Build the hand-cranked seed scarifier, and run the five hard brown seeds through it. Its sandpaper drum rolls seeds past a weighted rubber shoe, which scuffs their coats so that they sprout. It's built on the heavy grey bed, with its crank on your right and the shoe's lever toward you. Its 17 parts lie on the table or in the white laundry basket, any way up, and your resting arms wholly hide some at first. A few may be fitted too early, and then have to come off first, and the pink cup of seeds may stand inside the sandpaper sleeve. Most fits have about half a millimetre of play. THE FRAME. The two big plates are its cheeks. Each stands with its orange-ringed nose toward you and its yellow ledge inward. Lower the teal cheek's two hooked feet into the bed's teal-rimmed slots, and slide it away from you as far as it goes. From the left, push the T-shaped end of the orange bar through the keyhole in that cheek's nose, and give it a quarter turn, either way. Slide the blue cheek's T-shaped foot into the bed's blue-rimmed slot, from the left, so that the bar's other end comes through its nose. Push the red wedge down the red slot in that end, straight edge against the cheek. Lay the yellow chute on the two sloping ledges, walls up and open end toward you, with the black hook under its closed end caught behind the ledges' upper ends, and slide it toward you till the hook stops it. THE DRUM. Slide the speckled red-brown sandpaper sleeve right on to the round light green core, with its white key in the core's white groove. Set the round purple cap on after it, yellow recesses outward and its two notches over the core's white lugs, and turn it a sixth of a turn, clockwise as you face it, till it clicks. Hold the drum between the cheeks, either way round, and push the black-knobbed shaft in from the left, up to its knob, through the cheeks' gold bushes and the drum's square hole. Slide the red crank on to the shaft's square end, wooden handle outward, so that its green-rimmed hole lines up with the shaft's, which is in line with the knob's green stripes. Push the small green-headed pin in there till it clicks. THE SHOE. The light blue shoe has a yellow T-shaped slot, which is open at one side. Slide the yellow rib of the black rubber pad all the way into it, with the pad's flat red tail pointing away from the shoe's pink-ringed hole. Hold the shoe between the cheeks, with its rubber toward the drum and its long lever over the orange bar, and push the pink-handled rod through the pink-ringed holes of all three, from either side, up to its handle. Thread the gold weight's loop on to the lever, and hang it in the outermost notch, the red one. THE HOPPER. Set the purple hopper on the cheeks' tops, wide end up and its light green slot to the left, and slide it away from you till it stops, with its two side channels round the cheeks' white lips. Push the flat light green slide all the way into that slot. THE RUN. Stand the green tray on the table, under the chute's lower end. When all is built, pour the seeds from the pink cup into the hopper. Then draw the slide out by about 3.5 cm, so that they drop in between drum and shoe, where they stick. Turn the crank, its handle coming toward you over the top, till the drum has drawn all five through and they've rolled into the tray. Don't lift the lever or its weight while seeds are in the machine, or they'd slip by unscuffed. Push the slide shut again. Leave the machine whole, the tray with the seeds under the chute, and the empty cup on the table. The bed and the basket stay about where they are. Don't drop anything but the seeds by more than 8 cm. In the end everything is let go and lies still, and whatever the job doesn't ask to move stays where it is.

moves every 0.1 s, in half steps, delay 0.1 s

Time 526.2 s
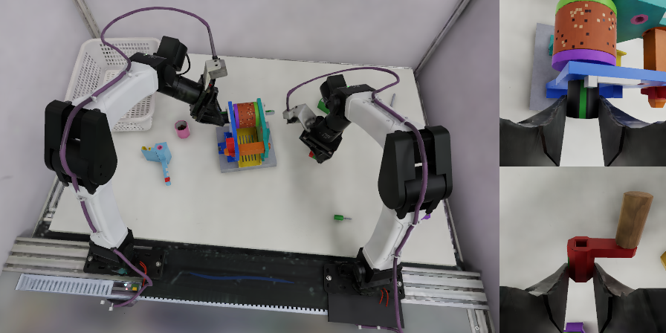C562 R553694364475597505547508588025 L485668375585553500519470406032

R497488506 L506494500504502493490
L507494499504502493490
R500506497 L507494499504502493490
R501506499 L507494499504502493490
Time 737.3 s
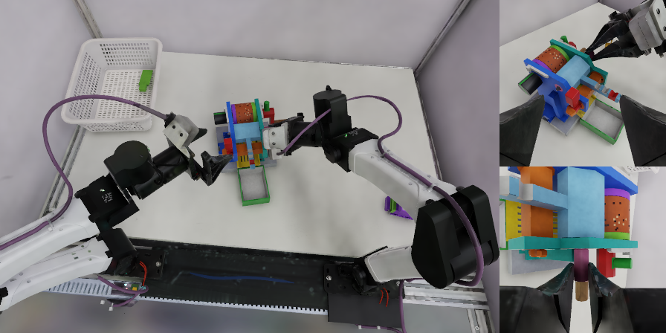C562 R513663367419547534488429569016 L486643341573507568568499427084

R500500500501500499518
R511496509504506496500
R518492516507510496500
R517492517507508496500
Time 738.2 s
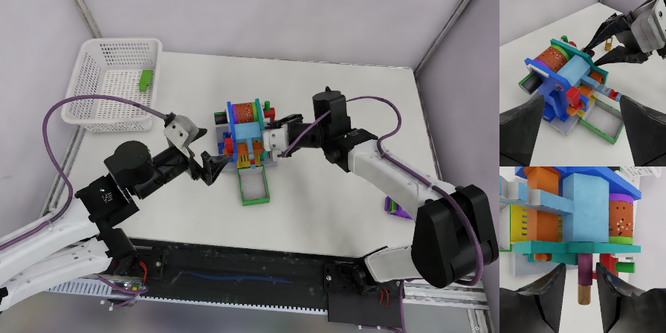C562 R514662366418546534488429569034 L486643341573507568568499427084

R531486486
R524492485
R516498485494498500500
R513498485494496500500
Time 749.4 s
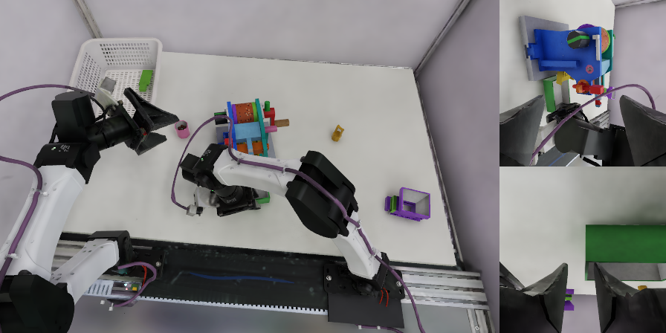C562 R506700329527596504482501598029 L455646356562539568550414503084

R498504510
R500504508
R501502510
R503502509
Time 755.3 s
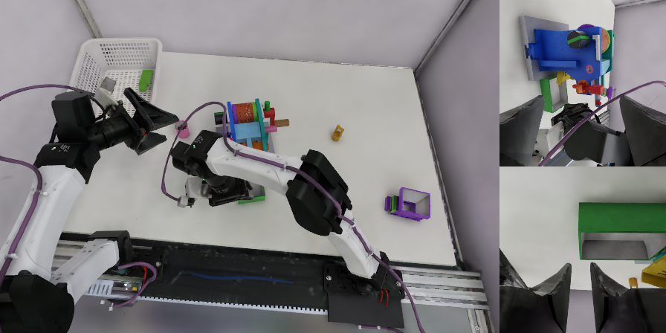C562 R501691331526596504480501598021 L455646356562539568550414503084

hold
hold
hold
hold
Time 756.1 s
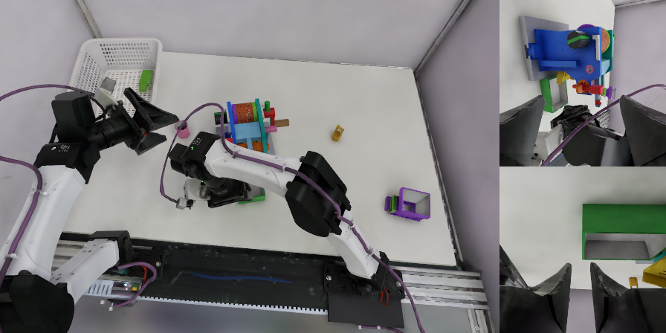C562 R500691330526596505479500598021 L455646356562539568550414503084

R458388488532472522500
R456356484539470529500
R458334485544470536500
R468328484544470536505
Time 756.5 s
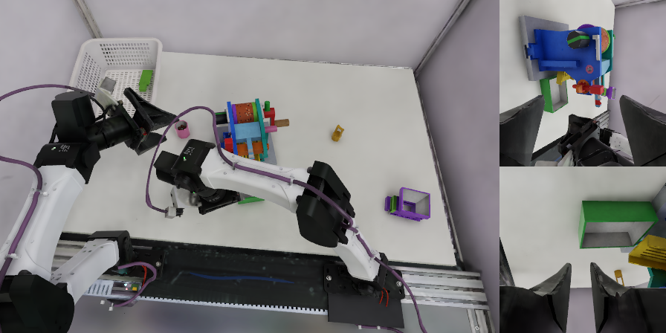C562 R493676326514597522467484593021 L455646356562539568550414503084

R478332483544472536505
R490336482544476536507
R499336482544480536500
R506340486541486539506
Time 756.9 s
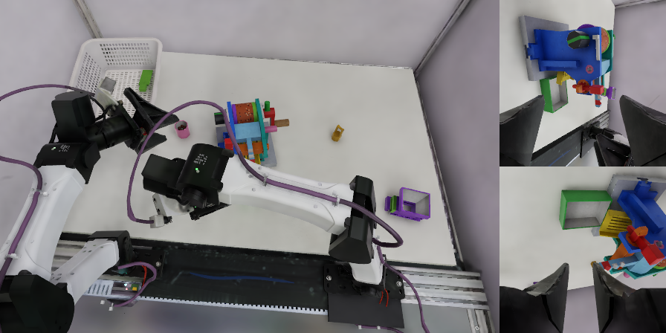C562 R489654321495592539461462584029 L455646356562539568550414503084

R513346490539492540500
R524358502535502541505
R534366509532510544500
R539384523526524544505
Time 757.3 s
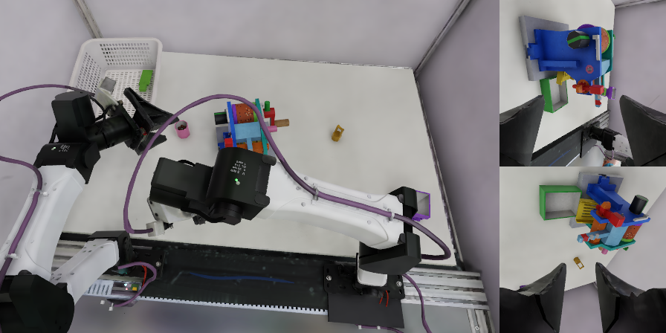C562 R491635318478583551465445576034 L455646356562539568550414503084

R542402534522534545500
R539426543517542545500
R536448548511546543500
R535464558507552544505
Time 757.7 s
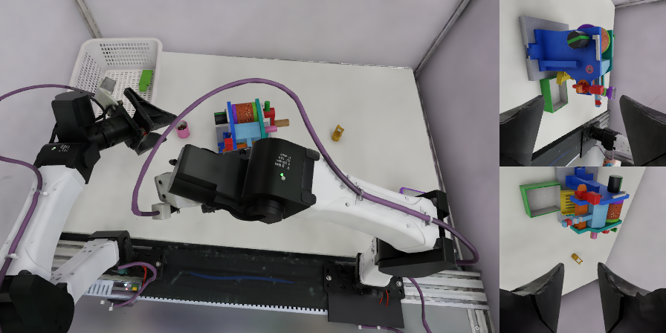C562 R497625321474576559486436576037 L455646356562539568550414503084

R533474563505554542505
R528484562505556542505
R528492562504556541500
R525500562502556540500
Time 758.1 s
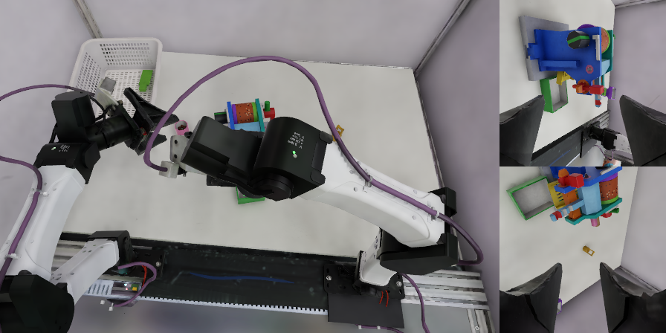C562 R503626329481574564513437577043 L455646356562539568550414503084

R526504564502556540500
R525510565504556538507
R522516565502556537507
R523518567504556535507
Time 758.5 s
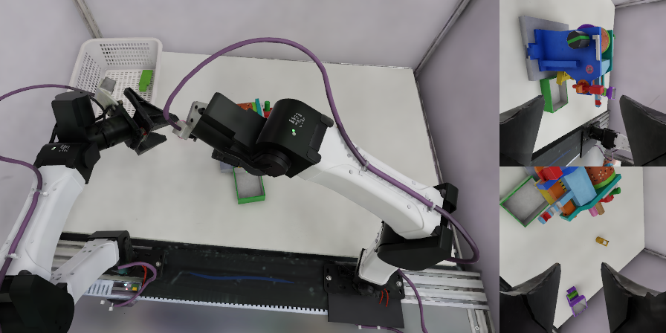C562 R508629337490575566540443572050 L455646356562539568550414503084

R522520568504556535500
R522530568504554533500
R522538568503554531500
R523544570501554530500
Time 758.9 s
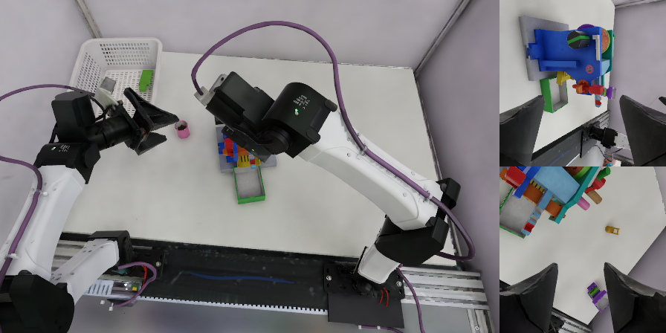C562 R515633345499575566564450558052 L455646356562539568550414503084

R522544571501554530500
R523546570501554530500
R525548565501554530500
R528548562504554530500
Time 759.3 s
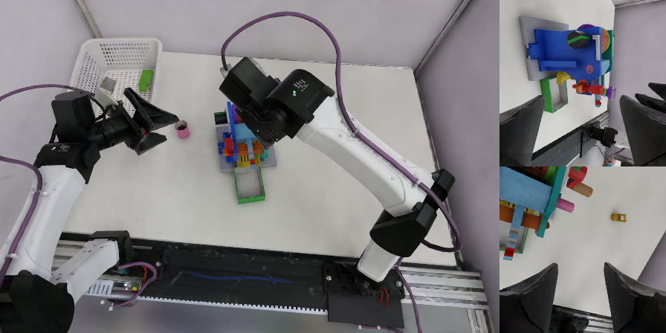C562 R521639353509577564580456542052 L455646356562539568550414503084

R531548563504554530500
R533548563505554528500
R536548563505554528500
R539552560507554527500
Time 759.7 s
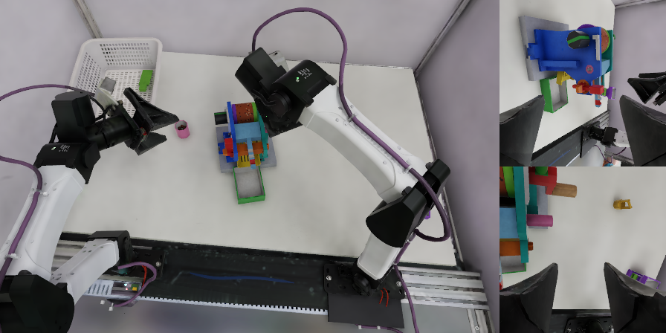C562 R529647361519579558593466516052 L455646356562539568550414503084

R542552557507554527500
R545552557508554526500
R548550557508554526500
R549550556510554524500
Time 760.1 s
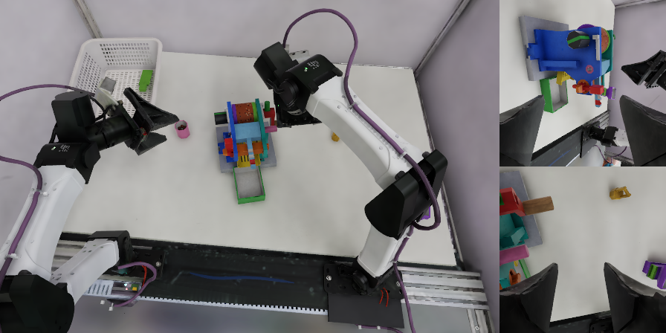C562 R538655367527581551596474490052 L455646356562539568550414503084

R552552553510554524500
R555554550511554523500
R556554549511554523500
R559554546513554521500
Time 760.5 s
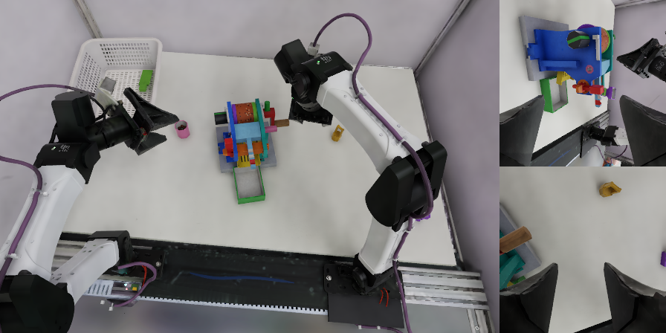C562 R547662372533584544592482464052 L455646356562539568550414503084

R560556544513554521500
R560556542513552518500
R560556539513550518500
R553554534513546516500
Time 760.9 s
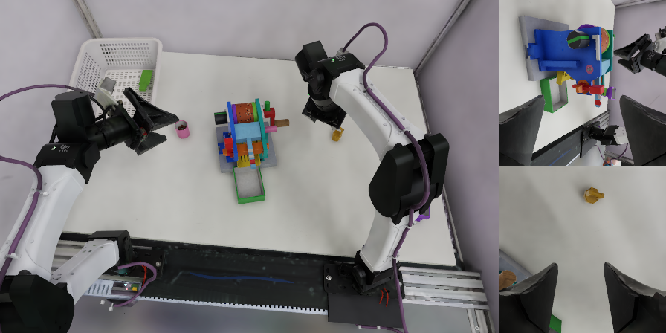C562 R558670376538585536580489441052 L455646356562539568550414503084

R548554529514540514500
R535554524513532510500
R525556523511524509500
R518556524511514506500
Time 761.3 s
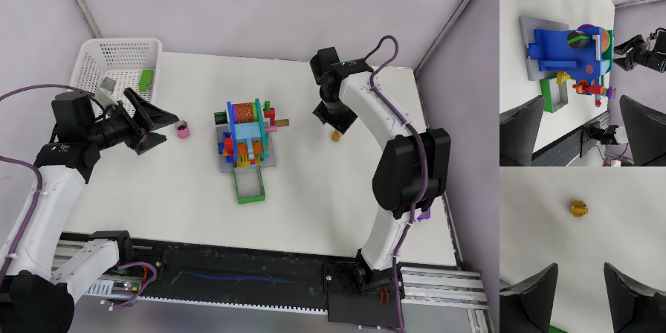C562 R564678377540587531569494428052 L455646356562539568550414503084

R515554527510508504500
R515548524508504503500
R512538527508504503500
R511530523508502503500
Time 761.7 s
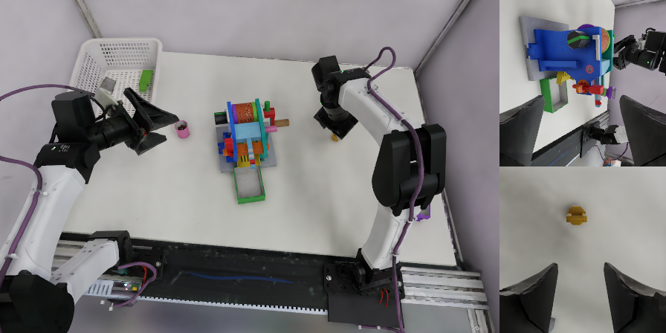C562 R565685378540587530567495426052 L455646356562539568550414503084

R513526521508502503500
R514524517507500501500
R515524519506500500500
R515526519
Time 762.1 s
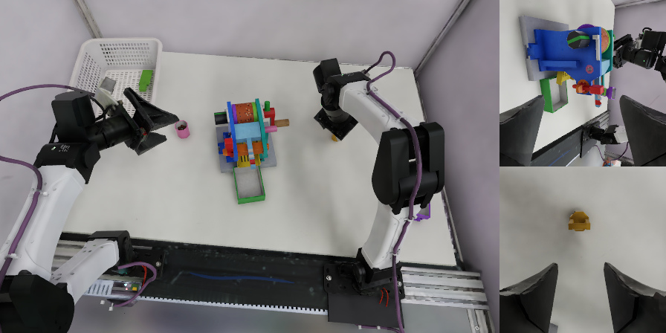C562 R566687380539587531566497425052 L455646356562539568550414503084

R515526516
R514520511
R511514509
R510508510
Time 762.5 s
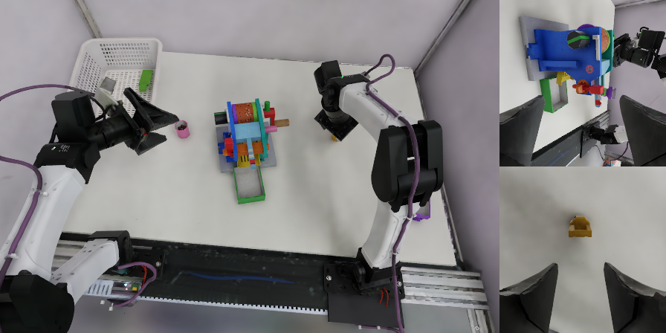C562 R567689381539587531565497424052 L455646356562539568550414503084

R508508509
R510508507
R510508507
R508508506
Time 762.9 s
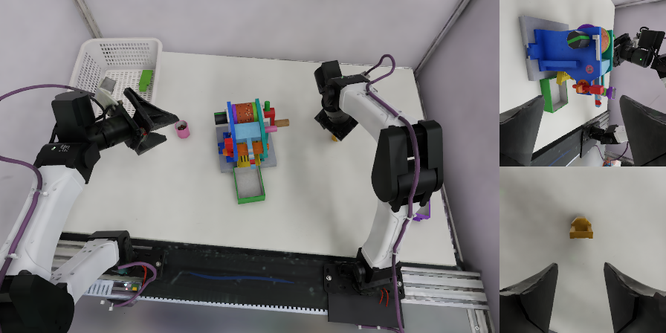C562 R567690381539587531566498425052 L455646356562539568550414503084

R507504504
R501500504
hold
hold
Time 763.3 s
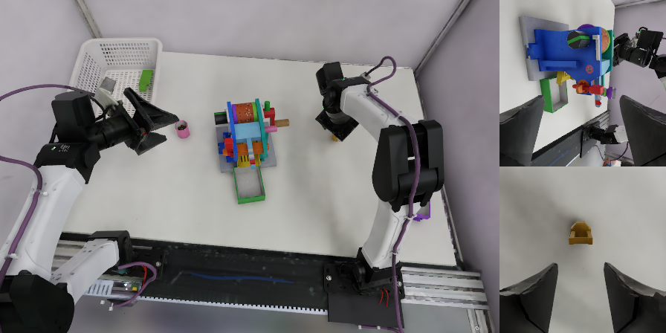C562 R568690382539586532566498425052 L455646356562539568550414503084

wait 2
R506512503
R510524507
R514536511
R520544514
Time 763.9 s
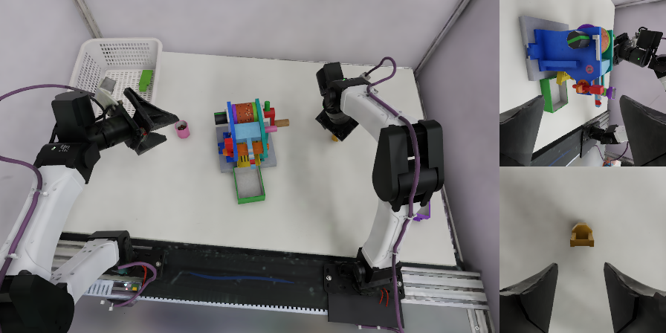C562 R569692382539586533566498425052 L455646356562539568550414503084

R520544517500500503500
R517540517
R513534518
R510532518
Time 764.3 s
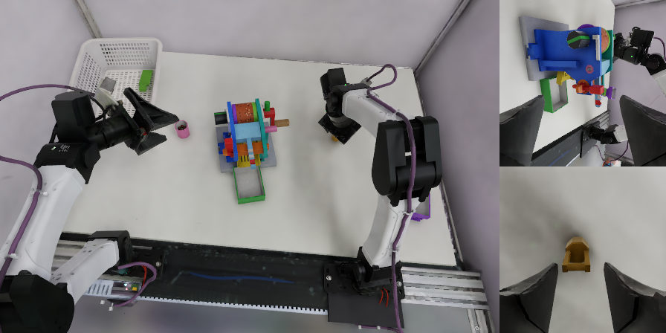C562 R572699384539586532566498425052 L455646356562539568550414503084

R507528516
R504526513
R503518509
R500510506
